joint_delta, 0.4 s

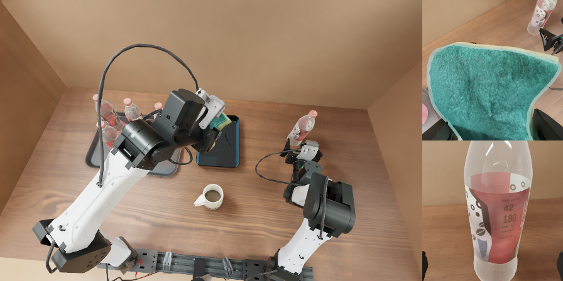R joints -17 120 39 74 -9 -2, 475 -368 109, 98 -14 -12, -14 -99 1, 97. L joints -37 94 115 -64 -1 0, 343 -1 385, 59 -42 -68, -58 -81 0, 57. Camera 26 -20 895, 48 2 -88, 8 -100 2

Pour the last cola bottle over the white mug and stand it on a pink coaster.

R498511510497499511501 L500500500500500500473
